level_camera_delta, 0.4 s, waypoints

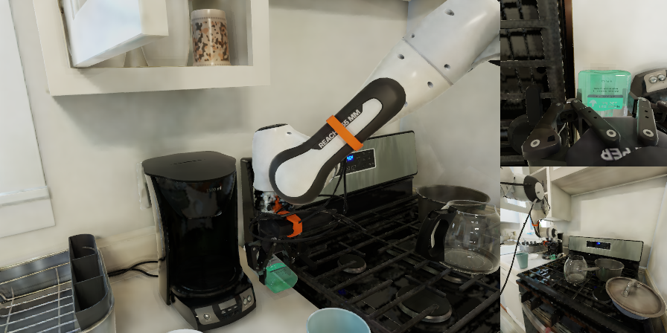R 42 422 663, -1 100 0, -86 0 -51, 65. Camera 468, -1 24 97, 100 4 0

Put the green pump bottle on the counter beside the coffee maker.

R501509500496500497459
